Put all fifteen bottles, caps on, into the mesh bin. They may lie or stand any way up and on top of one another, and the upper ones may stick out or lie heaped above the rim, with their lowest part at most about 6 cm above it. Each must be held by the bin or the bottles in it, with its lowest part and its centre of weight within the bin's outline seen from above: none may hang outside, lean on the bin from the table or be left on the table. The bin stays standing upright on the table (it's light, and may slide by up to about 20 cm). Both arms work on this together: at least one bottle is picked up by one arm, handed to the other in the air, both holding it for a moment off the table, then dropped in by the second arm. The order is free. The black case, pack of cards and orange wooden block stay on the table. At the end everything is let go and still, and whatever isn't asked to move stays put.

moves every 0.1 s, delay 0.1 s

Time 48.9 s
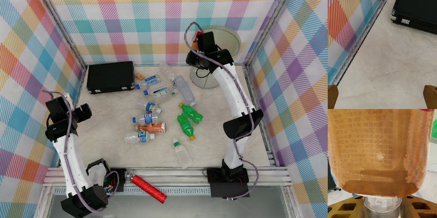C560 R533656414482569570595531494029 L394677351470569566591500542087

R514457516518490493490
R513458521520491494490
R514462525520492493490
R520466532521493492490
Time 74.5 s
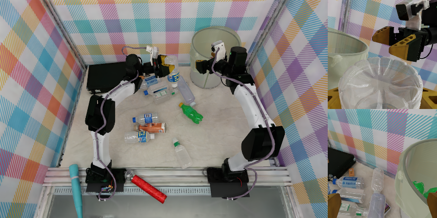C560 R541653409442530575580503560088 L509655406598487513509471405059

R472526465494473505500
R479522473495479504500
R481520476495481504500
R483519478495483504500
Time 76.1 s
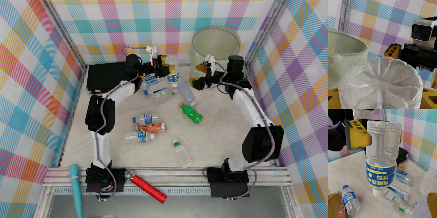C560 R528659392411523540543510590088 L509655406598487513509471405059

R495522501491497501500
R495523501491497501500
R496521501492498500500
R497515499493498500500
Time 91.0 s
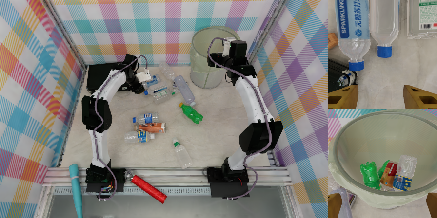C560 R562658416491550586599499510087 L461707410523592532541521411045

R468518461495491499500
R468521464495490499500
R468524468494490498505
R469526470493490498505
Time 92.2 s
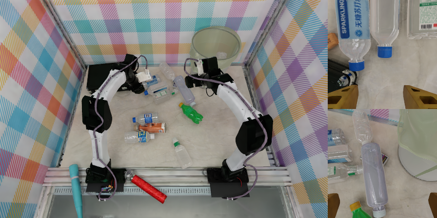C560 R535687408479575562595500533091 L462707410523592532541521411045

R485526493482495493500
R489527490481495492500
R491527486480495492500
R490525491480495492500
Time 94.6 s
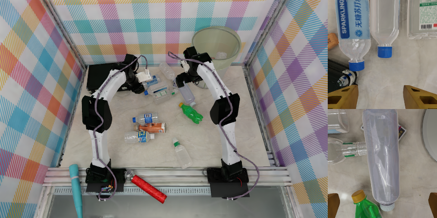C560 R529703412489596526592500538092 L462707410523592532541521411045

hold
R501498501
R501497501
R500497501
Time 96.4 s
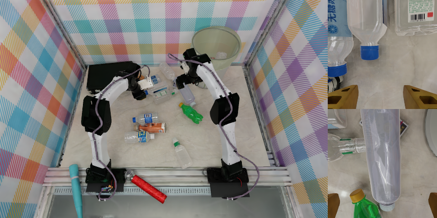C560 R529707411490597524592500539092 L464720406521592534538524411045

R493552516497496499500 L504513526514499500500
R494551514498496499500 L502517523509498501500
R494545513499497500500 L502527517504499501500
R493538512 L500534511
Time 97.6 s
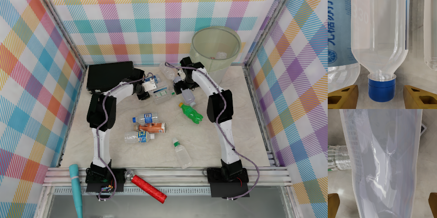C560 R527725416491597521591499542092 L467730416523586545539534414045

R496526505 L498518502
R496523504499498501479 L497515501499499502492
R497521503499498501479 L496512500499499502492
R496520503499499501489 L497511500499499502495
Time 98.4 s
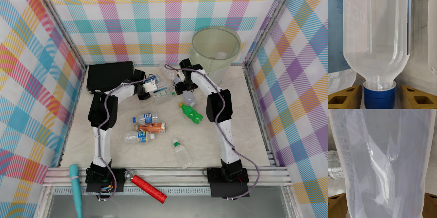C560 R526731417491597521591499542071 L467733417522587545539534414037

R499504500500499500467 L498504499500500501470
R499500500500499500476 L498502499500500501479
R500500501500499500477 L499503499500500500479
R499500501500499500477 L499503498499500500479
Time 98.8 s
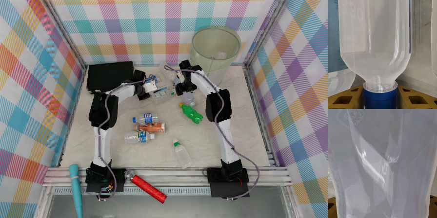C560 R526732417491597520591500542063 L467733417521587545539535415029

L499502498
L499502498
L499502498
L499503498
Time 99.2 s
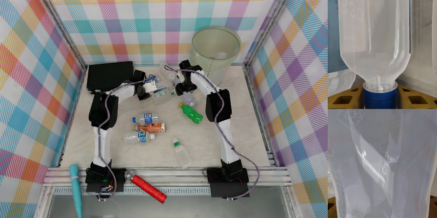C560 R526732417491597520590500543063 L467733418521587545539535415029

L500502498
L499502498
L499502498
L499502498
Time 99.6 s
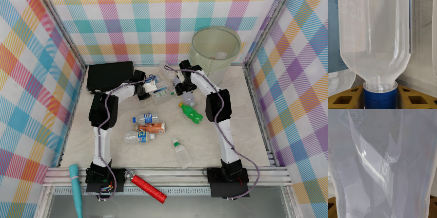C560 R526732417490597521590500544063 L467733418521587545539535415029

L500502498
L500502498
L500502498
L499502498
L499502498
L500502498
L500502498
L500502498
L500502498
L500502498
L500502498
L500502498
L500502498
L500501498
L500501498
L500501498
hold
R501485500503501501490 L500494499501500500490
R500470500507501502490 L500486499503500499490
R501458499509501503490 L500480500504500499490
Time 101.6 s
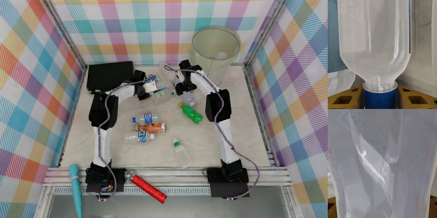C560 R526732417490597521590500544063 L467734417521587545539535415029

R499444497511500504490 L500474500505500498490
R496430499513500505490 L500467500507500498490
R493420500515500506490 L500461501508500498490
R494432499513500505490 L500461503509500498490
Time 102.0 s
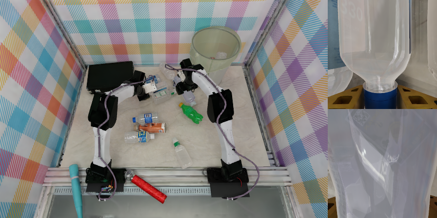C560 R526723417489596525590499544063 L467734415522587544539534414029

R493433495513500505490 L502456507509498496490
R492432493514500506490 L503450511510497494490
R492426490515500507490 L504444513511496493490
R494435491513500506490 L505444515512496493490
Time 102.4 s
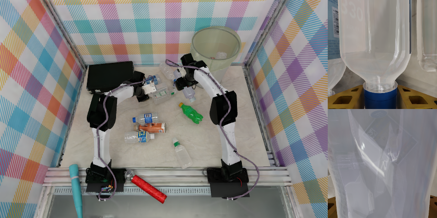C560 R524709415485593534590499544063 L466733413522588542539531413029

R495435493515500506490 L506438518513495491490
R497436493515500507490 L506434520514494490490
R497432492517501507490 L507431521515493489490
R496439496516501507490 L508433522515494490490
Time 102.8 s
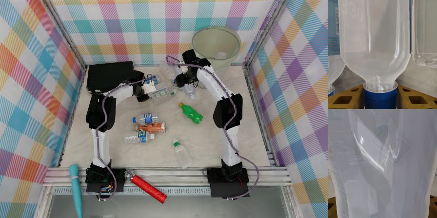C560 R524698413482590540590498545063 L467730412523588541543529415029

R495448498514501506490 L508436523516496492490
R497446500516501507490 L508434523515496491490
R499439499518501508490 L509430522515495491490
R499441499517501508490 L508431523515495491490
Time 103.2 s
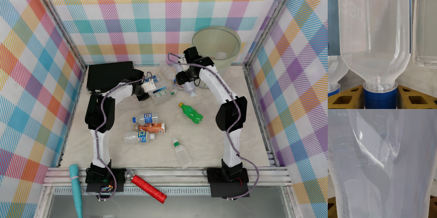C560 R524693413480588544590498545063 L467728413524588542546528415029

R499429500520502509490 L509428523515495490490
R499439501518502508490 L507433521515496491490
R501435501520502509490 L509431520515496491490
R503428501522502510490 L509429519515495490490
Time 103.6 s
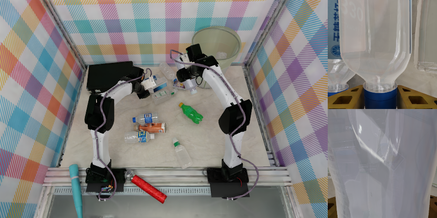C560 R524684413477582552590498544063 L468724414526587543548527417029

R503435500520502509490 L508430520515496491490
R505430500521503509490 L509427520515495490490
R504442500518502508490 L508431519515496491490
R507437501520503509490 L509430518514496491490
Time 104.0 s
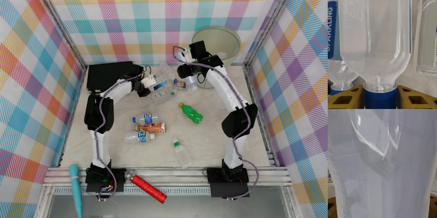C560 R524673413473575560590497543063 L469719415528586544552525418029

R510430502522504510490 L510428517514496491490
R510435501520504509490 L509430517514496492490
R513428502522505510490 L509430516514496491490
R512437502520504509490 L508436513514497492490
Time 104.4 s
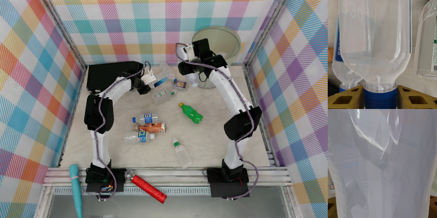C560 R525666413472570566591497542063 L470715416529585544554524419029

R515430503522505509490 L510433513514497491490
R519422504525506510490 L513428513514497491490
R517428502523505509490 L512429514515497491490
R519421502525506510490 L514427513515498491490
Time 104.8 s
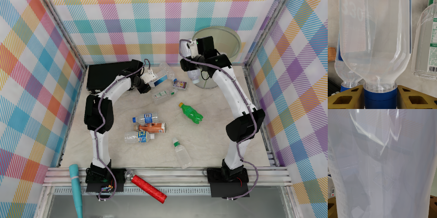C560 R528657415471562573592497539063 L471711417530584545557522421029

R515430500522505509490 L512436510513498492490
R519425502524506510490 L514433509513498492490
R523418504527506510490 L516430509513498491490
R521423502525506509490 L515434508513498492490
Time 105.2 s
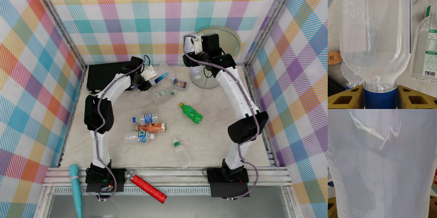C560 R531651418472554579594497535063 L472706417531584545558520421029

R516429498522504508490 L513440509514499492490
R516423497524505509490 L512441507513499492490
R514427496522504508490 L511443507513499493490
R522418500526506509490 L514436507513498492490
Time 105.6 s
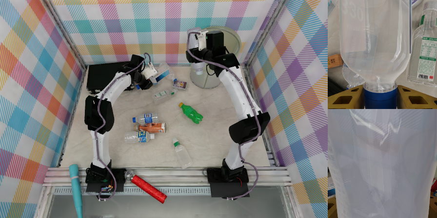C560 R533647420472550582594498533063 L473705416532584544559519421029

R520423498524505508490 L513437508514498492490
R517430495522504508490 L512440509514499492490
R520425497524505508490 L513439507513499492490
R517428495523504508490 L511440507513499493490
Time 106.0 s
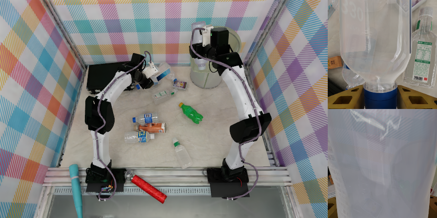C560 R536642422474544586595498530063 L475702416534583544559517421029

R522421498525506509490 L514436507513498492490
R518426495523505508490 L513442507513499492490
R523421500526506508490 L516439505512499491490
R519430498523505507490 L513443505512499492490
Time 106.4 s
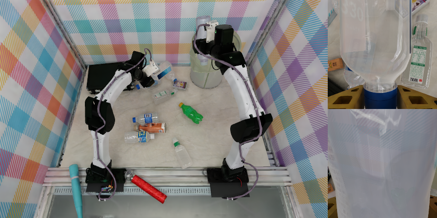C560 R540636425476536590596498527063 L477698415535583544560516422029

R525428504525507508490 L516438504512498491490
R523433503523506507490 L516442504512498491490
R528435511524507507490 L519438502511498490490
R532440519524508507490 L522435500511499489490
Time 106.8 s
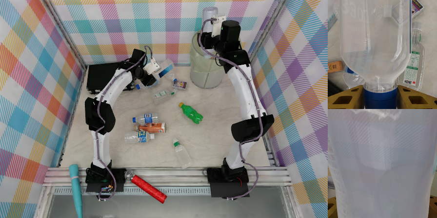C560 R546626428479525595598499522063 L479693415537582545561515422029

R533450526522509507490 L524433499511499488490
R533457528520509507490 L525436497510498487490
R528466526517508507490 L524440496509498487490
R526470523516507507490 L524441495508498487490
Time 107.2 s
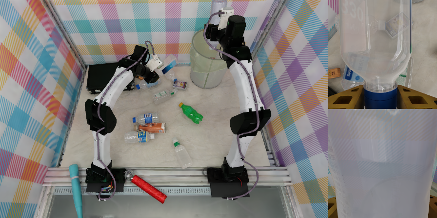C560 R555626440486517597599501514063 L485685413542579545562511422029

R523477520513506506490 L524440496509498486490
R520482519511505506490 L524441496509497485490
R517487516509505505490 L524445496508497485490
R514492514508504505490 L524443496509497484490
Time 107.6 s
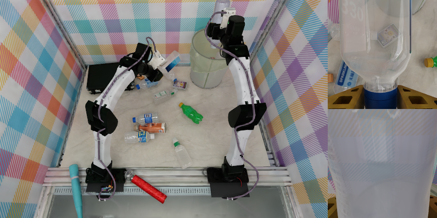C560 R560634448490520598599504510063 L491680410547576544564505423029

R511495511507504504490 L524440497510497483490
R510498510506504504490 L524439497510497482490
R510505510505503503490 L524436498512497481490
R509514510502503503490 L525432499513497479490
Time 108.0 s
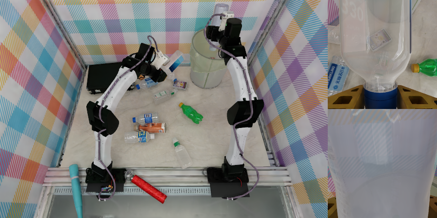C560 R560641452490523597599507508063 L496678407552575542566497425029

R509519510501503502490 L525429500515497478490
R508520509501503502490 L524428499515497478490
R508516507502503502490 L521430499515497478490
R508509506503503502490 L518431500516498479490
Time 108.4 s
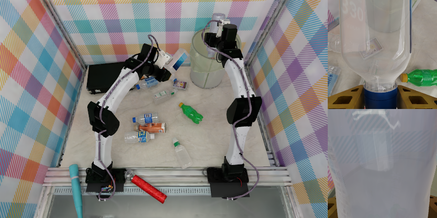C560 R561657454491534594599508507063 L502675407558569543567489427029

R508501505505503502490 L515432500516498480490
R508490504507503502490 L511433501516498483490
R508488504508503501527 L511433500517499484490
R508488504508503501527 L510433500517499485490
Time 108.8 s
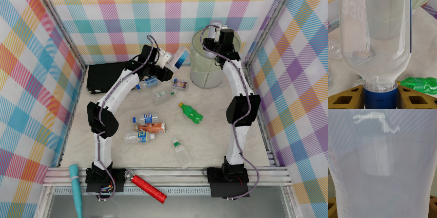C560 R561663455491538592599508506068 L504674407562565544568484429029

R508490503507503501520 L509435499517499485490
R508491503506503501500 L509435499516499486490
R507489503507502501500 L508435498516499486490
R507490503507502501500 L508434498516499486490
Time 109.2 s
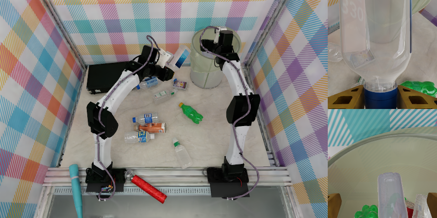C560 R560666455491539592599508506088 L505673408564562545568481429029

R507492503506502501500 L508435498517499487490
R508490503506503501500 L508435498516500487490
R507488503506503501500 L507436498516500488490
R507487503506503501500 L505436498516500488490
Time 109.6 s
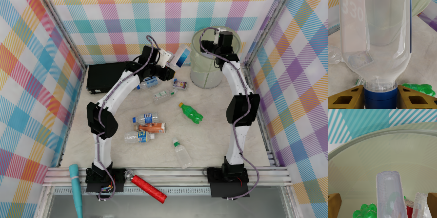C560 R561667455491540591599508506088 L506673407565561545568480429029

R506486503507502501500 L504436499517499489490
R506485502507502501500 L504437499517499489490
R506485502507502501500 L504437498516499489490
R506484502507502501500 L503442498515499490490
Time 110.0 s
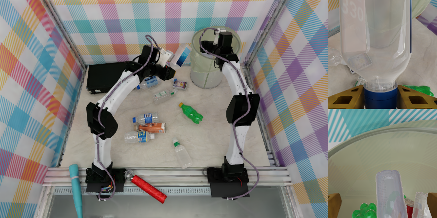C560 R561669455491540591599508506088 L507668407567557547567480429029

R506482502507502501500 L502454500512499492490
R505481501507502501500 L501471503509499495490
R504482500506501501500 L501489505505499498490
R502486499504501500500 L501499505
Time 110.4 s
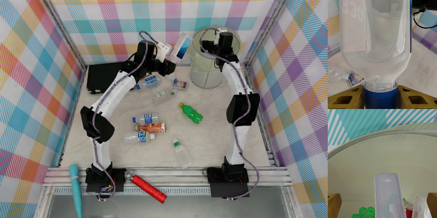C560 R562668456492537593599509505088 L508656406571547553566483427029

R501486498503501500500 L501502504
R501487497 L500503503
R501489497 L500503503
R501489497 L500503502
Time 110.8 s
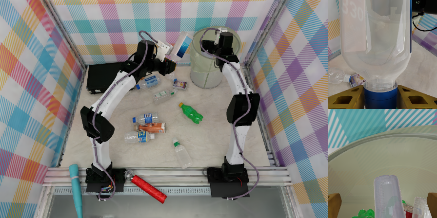C560 R562667456492536593599509505088 L508656407571546554566484427029

R501490497 L500503502
R500492497 L501503502
R500495498 L501503501
L501503501
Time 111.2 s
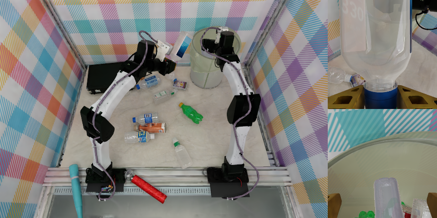C560 R562664456493534594599509504088 L507655407570546554567484427029

R499503500 L501504501
R499503501 L501504501
R499503501 L501504501
R499503501 L501506501
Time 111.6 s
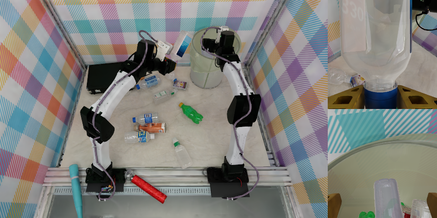C560 R563664456493534594599509504088 L508655407570546554567484427029

R499503501 L500506501
R499503501 L500505500
R499503500 L500503500
R499503500 L499502500
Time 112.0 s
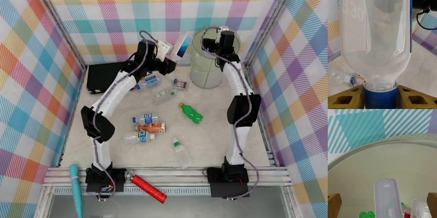C560 R563664455493535594599509504088 L508656407570546554567484427029

R499503500 L500502500
R499503500 L499502499
R499503500
R499503500
R499503500
R498490487498499501500
R496478474496499502500
R495467461496499502500
R494458453497499503500
R492459450498498503500
R490470452496498504500
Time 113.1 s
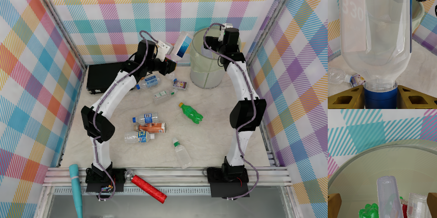C560 R563649444493533594599512504088 L508656407570546554567484427029

R488485455495497504500
R487493457494497505500
R485497457494497506500
R483493457496496507500
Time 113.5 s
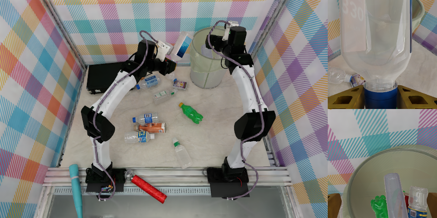C560 R560641429490533594598517505088 L508656407570547554567484427029

R480492457498496509500
R478492458500495511500
R474495461501494513500
R471495465502494515500
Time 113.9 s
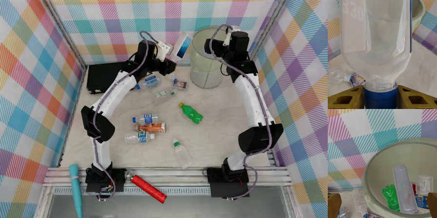C560 R555638416485533593596526506088 L508657407570547554567484427029

R467493470503493517505
R464490473505492519505
R462489476505491522500
R462489480505491522500
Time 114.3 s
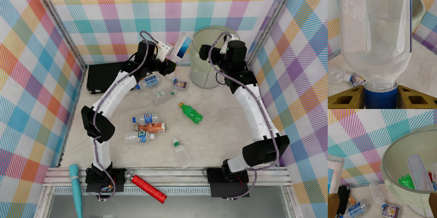C560 R547637407477529593591539510092 L508657407570547554567484427029

R469488486505492519500
R472489490504492518500
R475491492503492516500
R475491492503492515500
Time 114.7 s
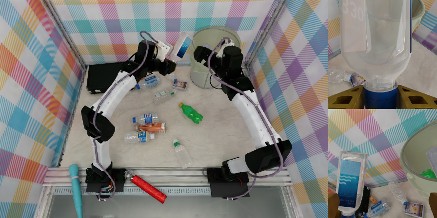C560 R540636404469522593583554514092 L508657407570547554567484427029

R476492492503492513500
R481492493503493510500
R484492495503494510500
R484493497502494511500
